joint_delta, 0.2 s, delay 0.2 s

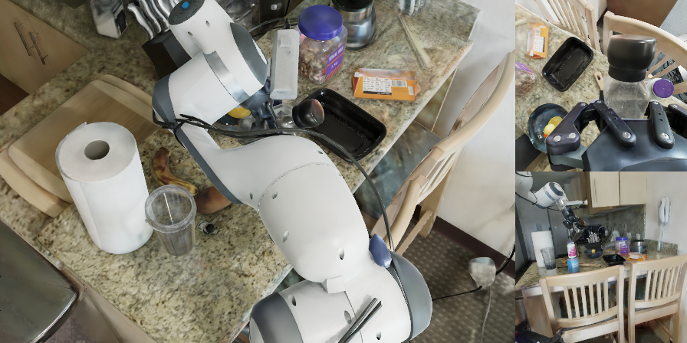R joints -17 7 24 -89 -28 91 -61, 588 -54 272, -3 -46 -89, -94 32 -14, 56. Camera -87 154 1124, 56 -13 -82, -23 -97 0

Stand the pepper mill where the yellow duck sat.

R534411528392467477544460
